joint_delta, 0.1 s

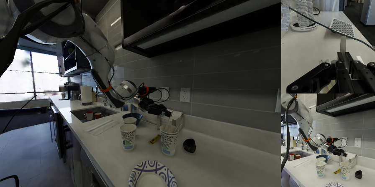R joints -2 24 12 -109 -78 87 -45, 591 -178 196, -3 -98 -20, -100 3 1, 10. Camera 186 -359 340, 74 67 -10, 67 -74 0

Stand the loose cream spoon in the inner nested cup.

R505527495493472501535490
